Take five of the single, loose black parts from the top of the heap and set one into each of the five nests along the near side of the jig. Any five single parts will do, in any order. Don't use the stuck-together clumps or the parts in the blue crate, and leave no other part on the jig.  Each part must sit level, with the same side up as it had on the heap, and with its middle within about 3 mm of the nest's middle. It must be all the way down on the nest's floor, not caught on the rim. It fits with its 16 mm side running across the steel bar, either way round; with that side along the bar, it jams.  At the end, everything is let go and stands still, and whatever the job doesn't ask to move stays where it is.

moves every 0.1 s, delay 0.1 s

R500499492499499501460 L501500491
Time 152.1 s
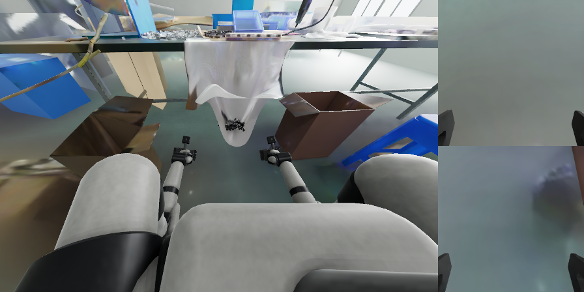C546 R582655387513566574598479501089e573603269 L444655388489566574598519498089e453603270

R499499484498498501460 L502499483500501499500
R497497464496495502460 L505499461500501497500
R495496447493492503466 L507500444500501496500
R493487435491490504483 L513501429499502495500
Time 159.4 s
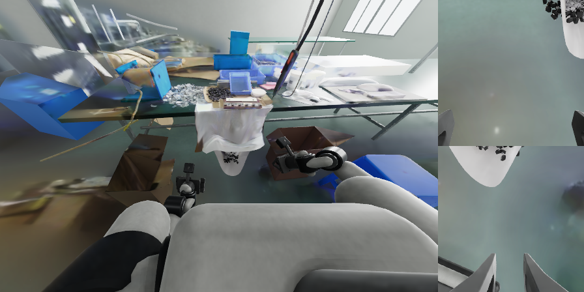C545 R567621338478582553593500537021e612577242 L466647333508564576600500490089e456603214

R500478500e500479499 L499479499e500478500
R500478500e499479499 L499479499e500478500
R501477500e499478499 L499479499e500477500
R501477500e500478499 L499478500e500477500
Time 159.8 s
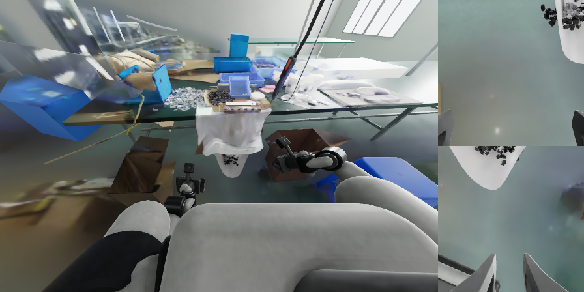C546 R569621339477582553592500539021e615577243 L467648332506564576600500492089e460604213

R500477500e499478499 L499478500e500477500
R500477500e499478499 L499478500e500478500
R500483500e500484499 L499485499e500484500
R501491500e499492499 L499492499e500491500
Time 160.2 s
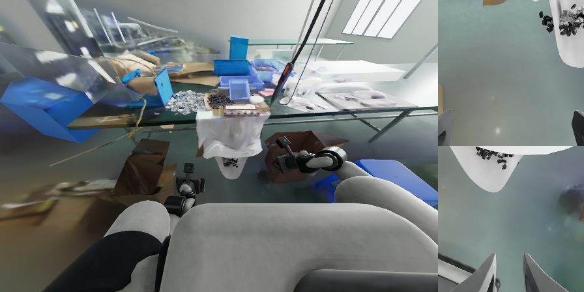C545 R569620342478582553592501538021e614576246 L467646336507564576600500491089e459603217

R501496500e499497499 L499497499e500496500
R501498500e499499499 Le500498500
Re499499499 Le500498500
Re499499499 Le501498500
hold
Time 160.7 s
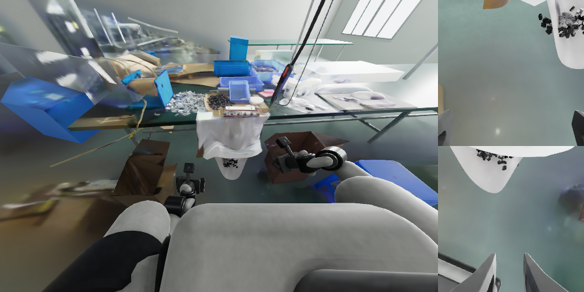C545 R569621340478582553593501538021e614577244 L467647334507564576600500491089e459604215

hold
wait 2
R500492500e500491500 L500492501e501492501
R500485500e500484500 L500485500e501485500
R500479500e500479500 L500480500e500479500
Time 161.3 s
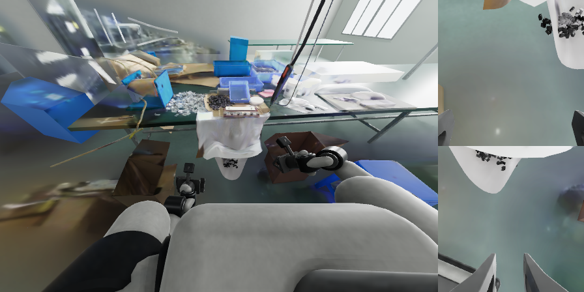C545 R569620340478582553593500538021e614576244 L467647334507564576600500491089e459603215

R499478499e500477500 L500478500e500478500
R499477500e500477500 L499478500e500478500
R500478500e500477500 L499478500e500478500
R500478500e500477500 L500478500e500478501
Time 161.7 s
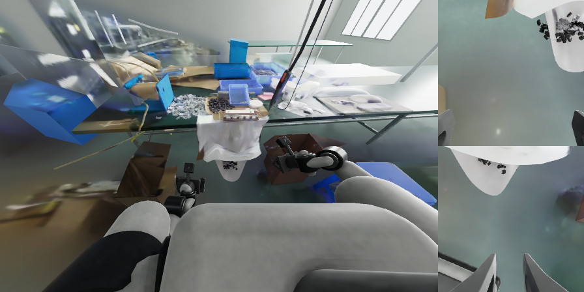C546 R566622341478582554593500537021e611578244 L465648336508564576600500490089e456605216

R499478500e500477500 L500478500e500478501
R500477500e500477500 L499478500e500478500
R499478500e500477500 L499478500e500478501
R499477500e500477500 L499478500e500477500
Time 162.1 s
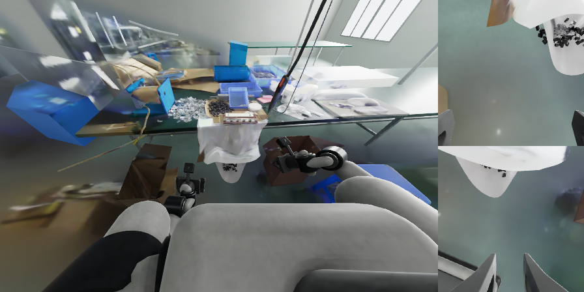C545 R573621341478582553593500537021e618577245 L471647336507564576600500490089e463603216

R499477500e500477500 L500478500e500477501
R499478500e500477500 L500478500e500477501
R499478499e500477500 L499478500e500478501
R499478499e500477499 L499478500e500478501
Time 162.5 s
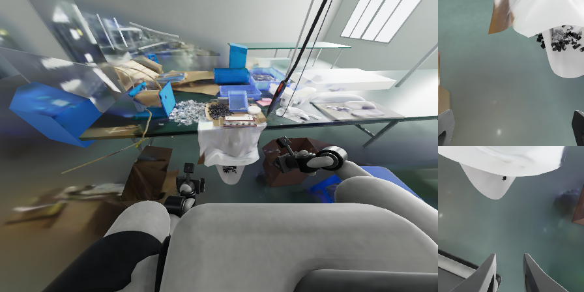C547 R573622334479582554593500537021e617578237 L471648329508564576599500490089e462605210

R499478500e500477500 L499478500e500478501
R499478499e500478500 L499479500e500478501
R499478500e500478500 L500478500e500478501
R499478500e500478500 L500478500e500478500
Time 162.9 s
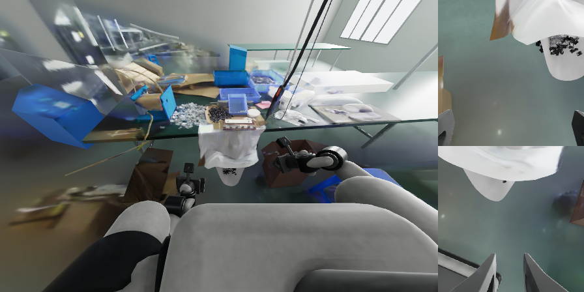C546 R568622338478582553592500538021e614578242 L467648331507564576600500491089e459605212

R499478500e500478500 L500478500e501479500
R499478500e500477500 L499478500e500478500
R499478499e500477499 L499478500e500478500
R499477499e500477499 L500478500e500477500
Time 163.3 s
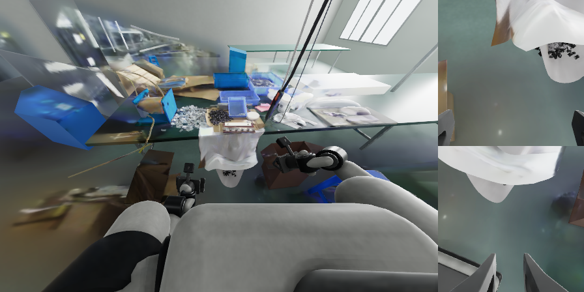C546 R570621341477582553592500539021e616577245 L469647334506564576600500492089e462604215

R499478500e500477500 L500478500e500478500
R499478500e500478500 L500478500e500478501
R499478500e500478500 L500478500e500478500
R499478499e500477499 L500478500e500478500
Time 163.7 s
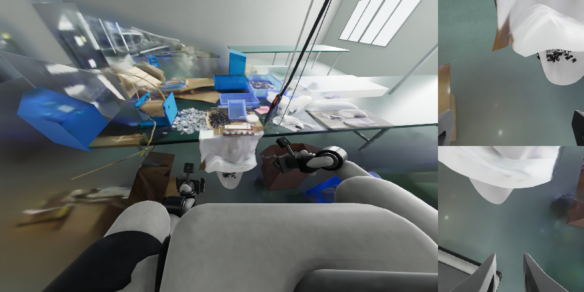C546 R567622340478582553593500538021e613578244 L466648334507564576600500491089e458605215

R499478499e500477499 L500478500e500478501
R499478500e500477500 L499478500e500478500
R499478500e500478500 L499478500e500478500
R499478500e500478500 L500478500e500478500
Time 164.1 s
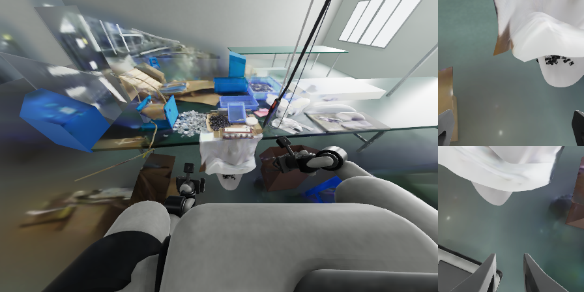C546 R568621339478582553593500538021e614577243 L467647333507564576600500491089e459604214

R499478499e500477500 L500478500e500478501
R499482499e500482500 L500483500e500482500
R499489500e500489500 L500490500e500490500
R500496500e500495500 L500496500e500496500
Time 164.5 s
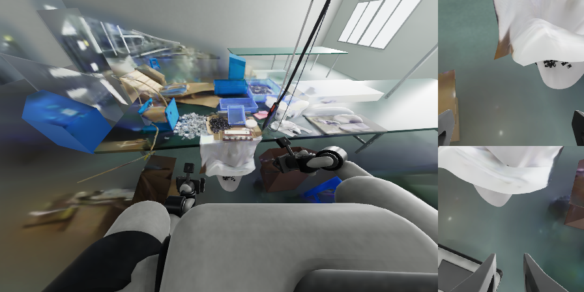C546 R575624341478582553592500538021e620581245 L473650335507564576600500491089e466607215

Re501498500 Le500499500
Re501499500 Le500500500
Re500499500 Le500500500
hold
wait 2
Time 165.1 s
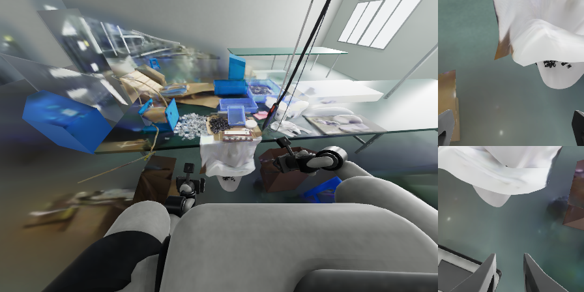C546 R575625341478582554592500538021e620581245 L473651335507564576600500491089e466607216

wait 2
B505502498
B509504498
B513506498
B517508498
B518509498
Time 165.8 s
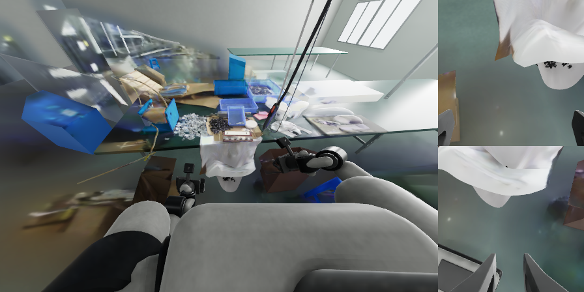C546 R575625342478582553592500538021e620581246 L473651335507565576600500491089e465607216

B518509497
B518509497
B518509497
B517509498
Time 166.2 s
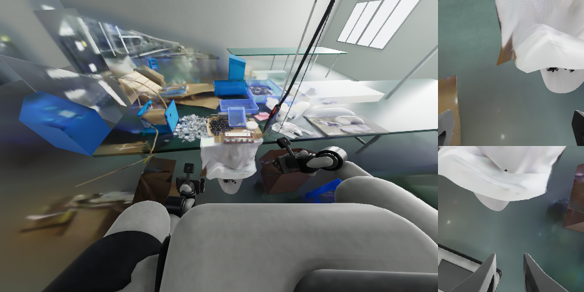C546 R571623339478582553592500538021e616579243 L469650333507565576600500491089e462605214

R499498500 B517509498
B517509498
R500498500 B518509498
R501498500 B518509498
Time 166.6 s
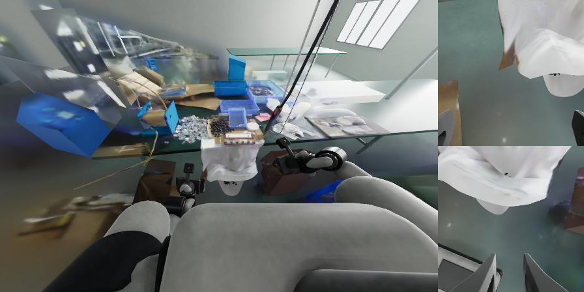C546 R568623339478582553592500538021e614579244 L467650334507565576600500491089e459606214

R501498500 B518509498
R500498500 B518509497
R501497501 B518509497
R500498500 B518509498
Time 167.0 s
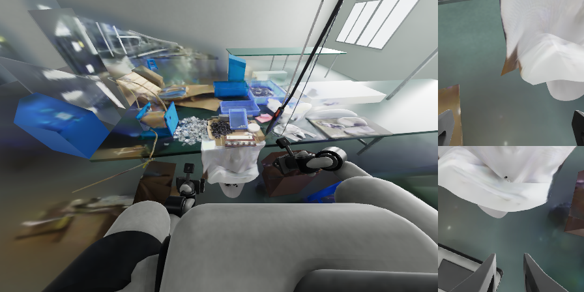C546 R568624340478582553593500538021e613579245 L466650335507565576600500491089e458606215

R500498500 B518509498
R500498500 B517509498
R500498501 B517509498
B517509497
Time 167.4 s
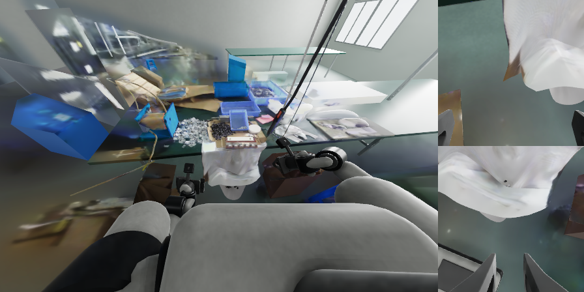C546 R568625339478582553593500538021e613580243 L466651333507565576600500491089e458607214

B517509497
B518509498
B518509498
B518509498
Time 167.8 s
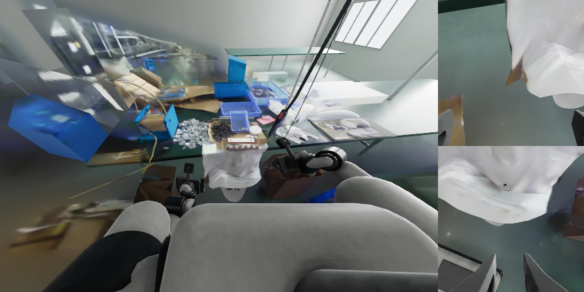C546 R568623339478582553593500538021e613578243 L466649333507565576600500491089e459605214

B518509498
B518509497
B518509497
B518509498
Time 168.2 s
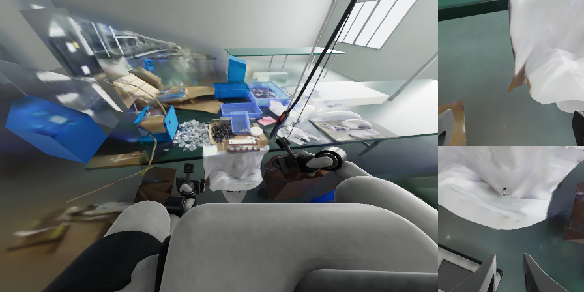C546 R564623340478582554593500537021e608578243 L462649335508565576599500490089e453605216

B517509498
B517509498
B517509497
B518509498
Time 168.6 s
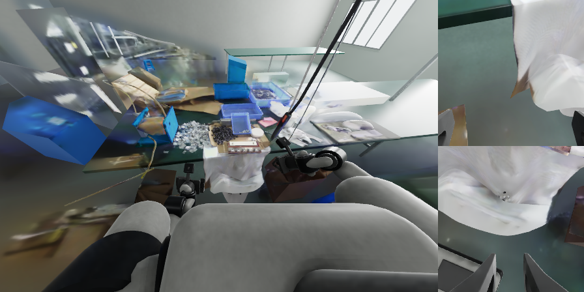C545 R569624341478582553593500538021e614580245 L467651336507565576600500491089e459606217

B518509498
B518509498
B518509498
B517509498
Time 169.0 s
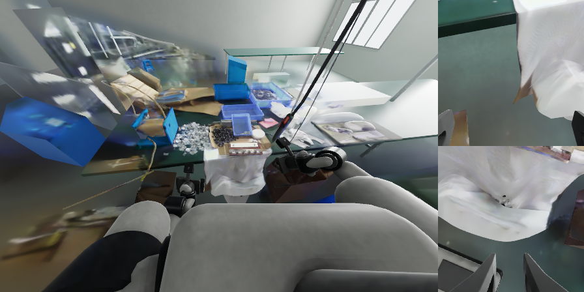C545 R567620341477582553592500539021e613576245 L465647334506565576600500492089e459603214

B517509497
B517509497
B518509497
B518509498
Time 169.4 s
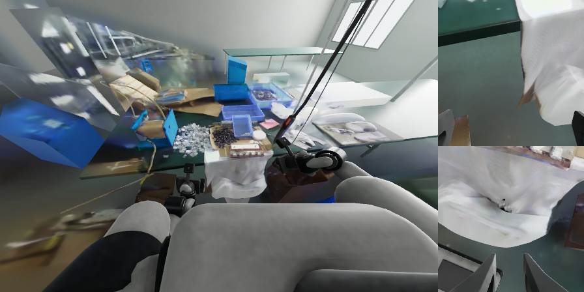C546 R566624339477582553592500539021e613579243 L465650332506565576600500492089e458606213

B518509498
B518509498
B518509498
B517509498
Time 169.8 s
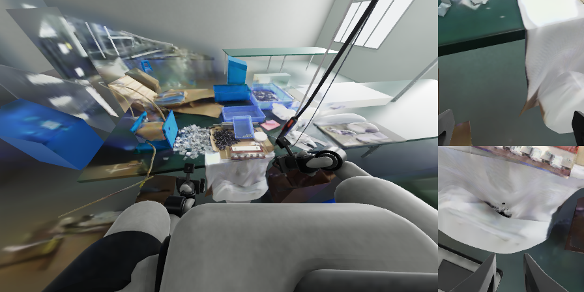C546 R566624338478582553592500538021e611579242 L464650332507565576600500491089e457606213

B517509498
B517509497
B517509497
B518509498
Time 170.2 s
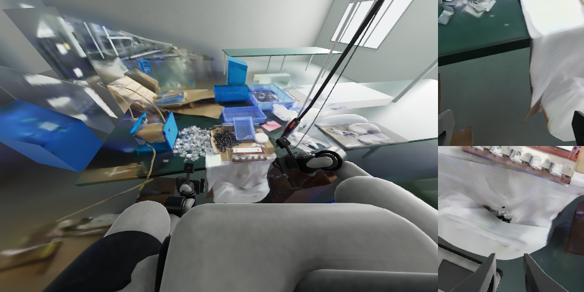C546 R569624340478582553592500538021e614580245 L467651334507565576600500491089e459606215

B518509498
B518509498
B518509497
B518509497
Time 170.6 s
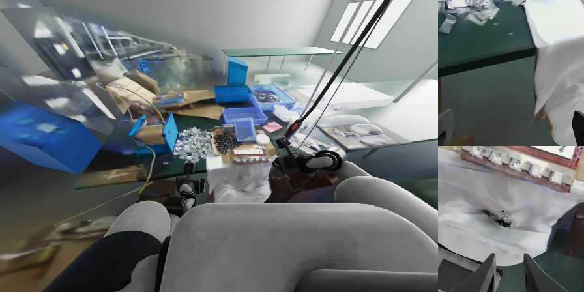C546 R568625338477582553592500539021e615581243 L467651330506565576600500493089e461607211

B518509498
B517509498
B517509498
B517509498
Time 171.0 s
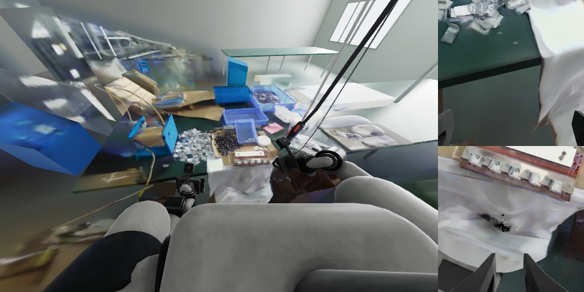C546 R569622340478582553592500538021e614577245 L467648334507565576600500491089e460604215

B518509498
B518509497
B518509497
B518509497
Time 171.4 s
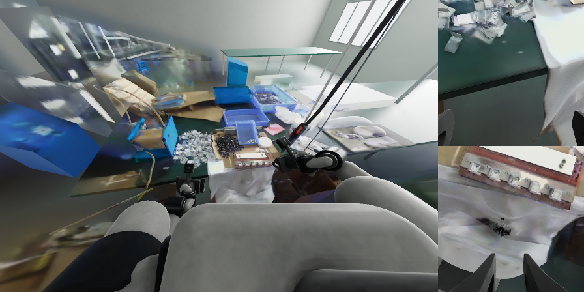C546 R572619338479582554593500537021e616574242 L470645334508565576599500489089e461601215

B517509498
B517509498
B517509498
B518509498
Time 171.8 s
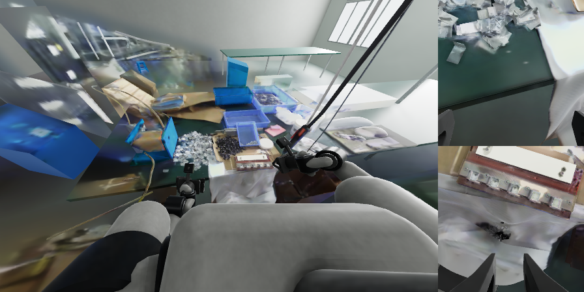C546 R569623340478582553593500538021e614578244 L468649334507565576600500491089e459605215

B518509498
B518509498
B518509497
B517509497
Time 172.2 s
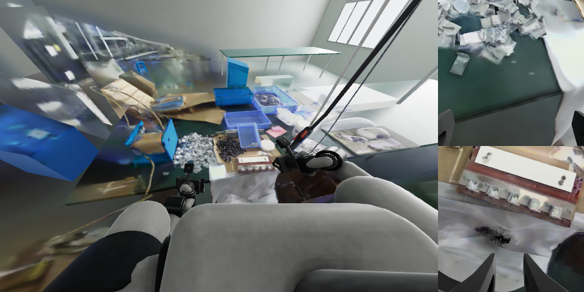C546 R571624340478582553592500538021e617579244 L469650334506565576600500491089e462606214

B517509498
B517509498
B518509498
B518509498
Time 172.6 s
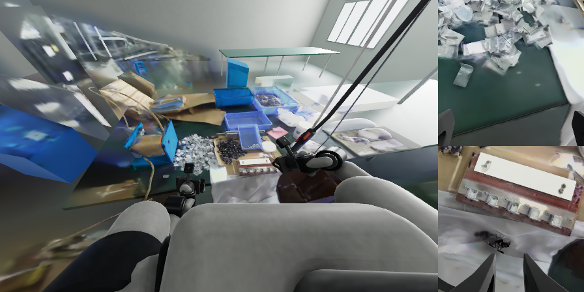C546 R568619336478582553593500538021e613575240 L466645331507565576600500491089e458601211

B518509498
B518509498
B517509497
B517509497
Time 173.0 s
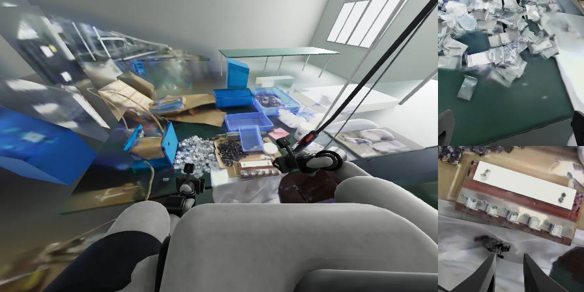C546 R570622337477582553592500539021e616578242 L468648330506565576600500492089e462604211

B517509497
B518509498
B518509498
B518509498
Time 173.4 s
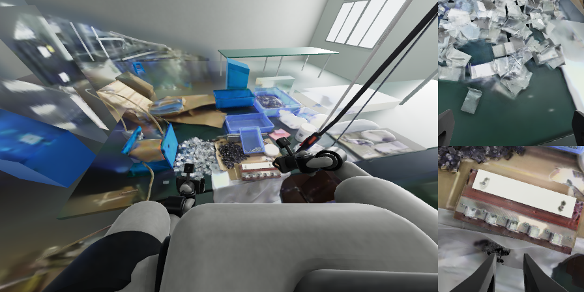C545 R567622340478582553593500538021e613578244 L466649334507565576600500491089e458604215

B518509498
B517509498
B517509498
B517509497
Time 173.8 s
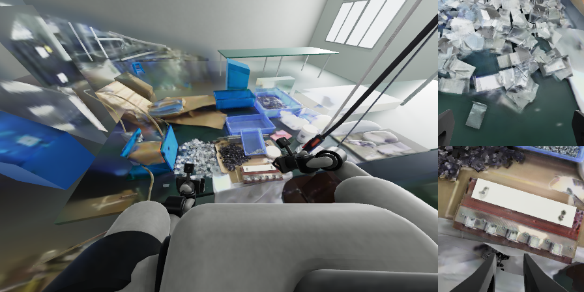C546 R563623339478582553593500538021e609579243 L462649333507565576600500491089e454605214

B518509497
B518509498
B518509498
B518509498
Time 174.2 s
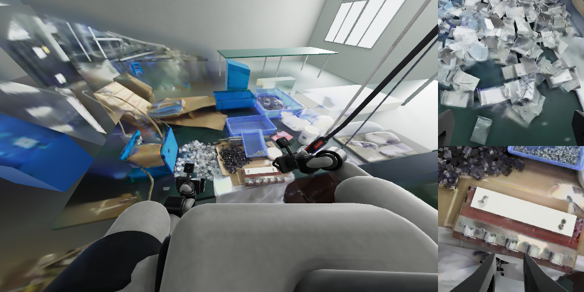C546 R571623342478582553592500539021e617578247 L470649336506565576600500492089e463605216

B517509497
B517509498
B517509498
B518509498
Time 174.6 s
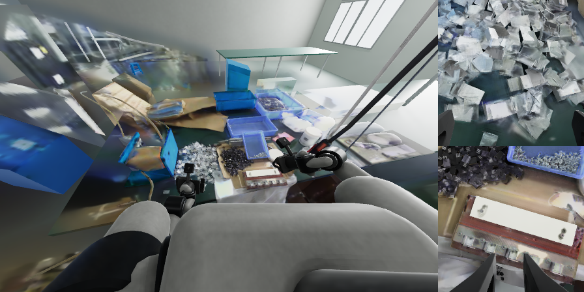C545 R567623338477582553592500539021e614579243 L466650331506565576600500492089e460605211

B518509497
B518509497
B518509498
B517509498
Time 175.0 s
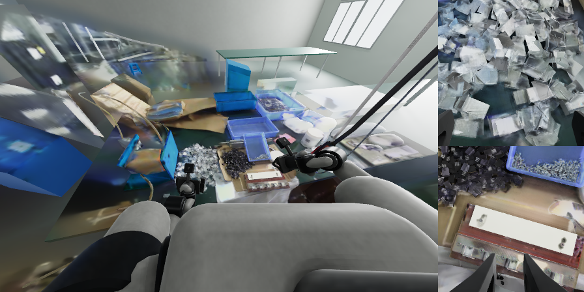C546 R569622340477582553592500539021e615578245 L467648334506565576600500492089e460604214

B517509498
B517509497
B517509498
B518509498
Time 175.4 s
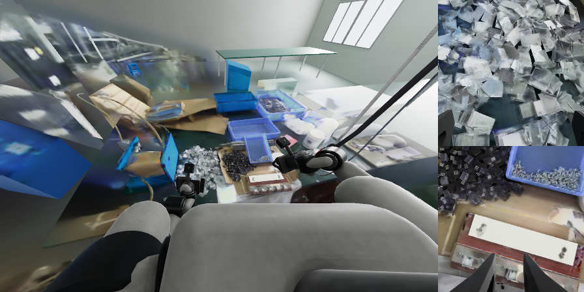C546 R568624341477582553592500539021e615580245 L467651334506565576600500492089e460607214

B518509498
B518509497
B518509497
B517509498
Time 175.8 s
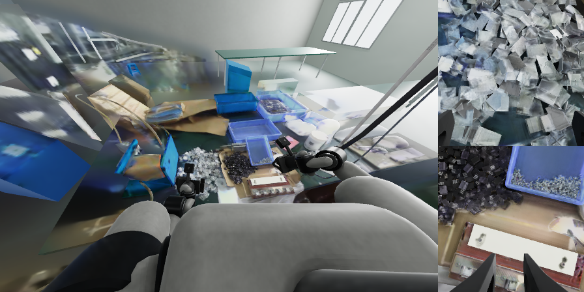C546 R567624340477582553592500539021e614580244 L466650333506565576600500492089e459606214

B517509498
B513507499
B509505499
B505503499
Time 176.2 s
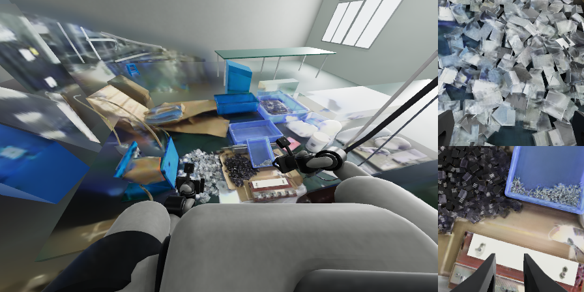C546 R570625338477582553592500539021e616580242 L468651331506565576600500492089e461607211

hold
hold
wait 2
R494503501500500500505 L500498500
R488508502500500500505
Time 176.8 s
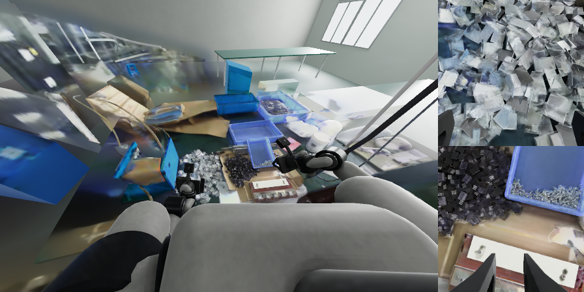C546 R569625337477582553592501539022e615582242 L468651331506565576600500492089e462607211

R475518507
R464525513500502500500e454550511 L501498500
R448534515499502501500e443552515 L500498500
R442536519 L500498500
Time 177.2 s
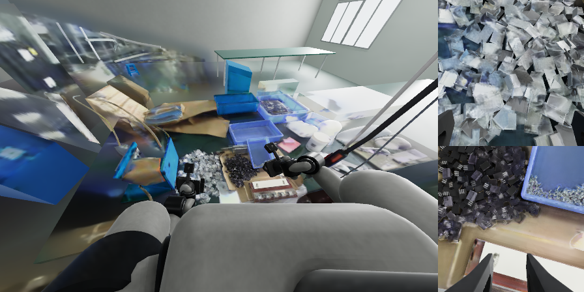C546 R559636339479583551592499539025e605592245 L468651331506565576600500492089e462607211

R442537518500501501500 L500498500
R447536519500502501500e450522519
R457530517500502501500
R461525513
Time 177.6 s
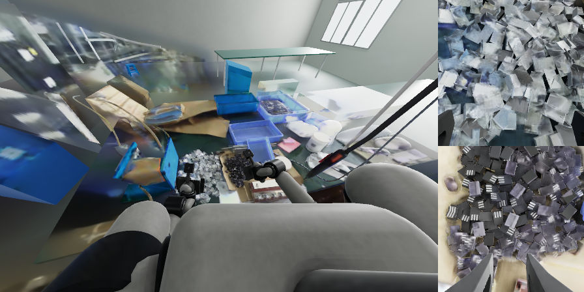C546 R538654344481585550593499537025e586604252 L468651331506565576600500492089e462607211

R478519509e473508505
R489514507e477508498
R496508503
R498506500
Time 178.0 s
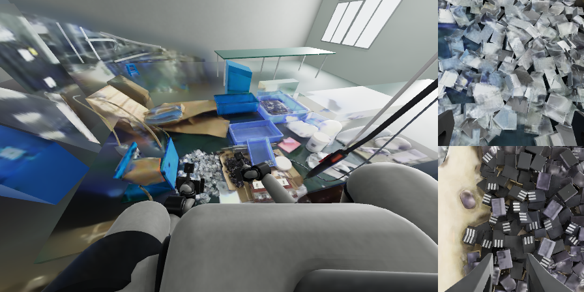C546 R530662347480584550593500537025e577608254 L468651331506565576600500492089e462607211

hold
Re491502497
R499498501e491502497
hold
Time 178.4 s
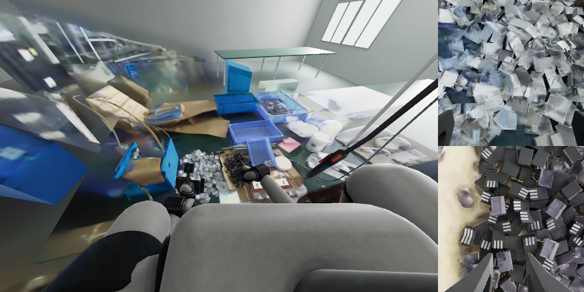C546 R530664347480584550593500537025e576608253 L468651331506565576600500492089e462607211

R499497500
R499497500
R500497501
hold
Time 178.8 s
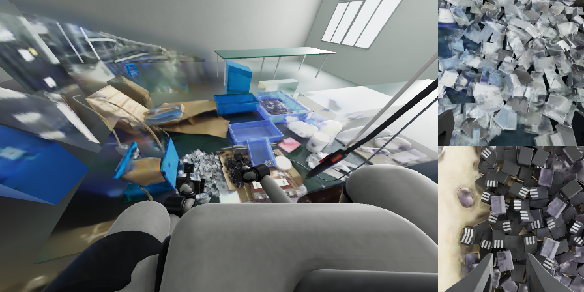C546 R530664347480584550593500537025e575609252 L468651330506565576600500492089e462607211

hold
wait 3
R499503499499497499500
R498507499499495499500
R499507499500493499500
